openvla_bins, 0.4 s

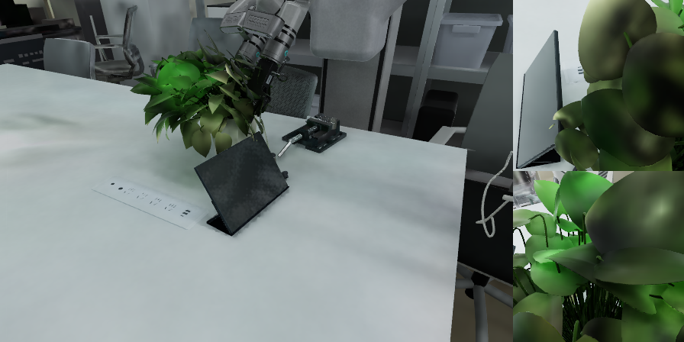R -98 -176 859, -47 87 -11, -68 -28 68, 4. L -27 -137 782, -43 89 15, -68 -43 59, 31. Camera 419, -2 -86 -51

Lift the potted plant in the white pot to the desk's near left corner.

129 128 128 128 128 128 0 127 132 129 128 127 128 0
